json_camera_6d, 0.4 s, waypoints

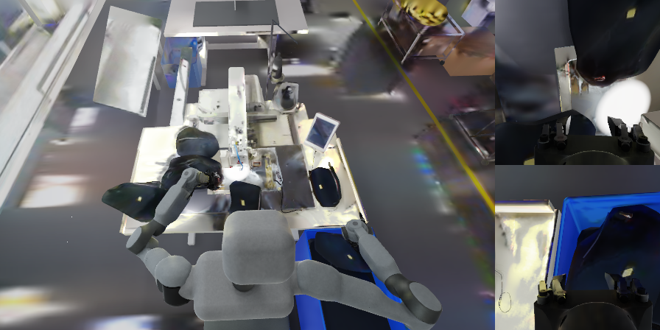R 566 396 1352, 29 34 90, 18 90 -40, 63. L -168 101 1445, 32 16 93, 0 -99 17, 58. Camera 1439, 0 -51 -86
{"right": {"position": [0.566, 0.396, 1.352], "rotation": [0.942, -0.273, -0.197, 0.178, 0.901, -0.396], "gripper": 0.063}, "left": {"position": [-0.168, 0.101, 1.445], "rotation": [-0.948, 0.053, 0.315, 0.000, -0.986, 0.165], "gripper": 0.058}}

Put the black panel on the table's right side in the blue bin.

{"right": {"position": [0.527, 0.294, 1.418], "rotation": [0.908, -0.320, -0.270, 0.141, 0.841, -0.523], "gripper": 0.063}, "left": {"position": [-0.288, 0.038, 1.497], "rotation": [-0.987, 0.120, 0.106, -0.105, -0.985, 0.138], "gripper": 0.058}}
